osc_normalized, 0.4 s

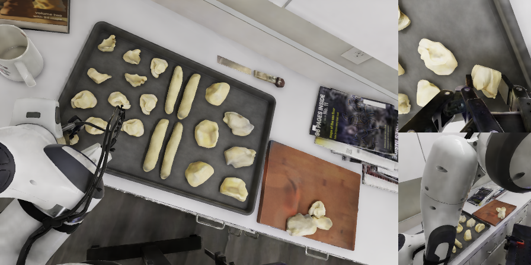R 582 302 31, 29 -11 -95, -62 74 -28, 38. Camera 449 200 724, 19 -32 -93, -7 -95 32

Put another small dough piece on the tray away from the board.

[-0.003, 0.002, 0.001, -0.006, -0.005, 0.009, -0.04]
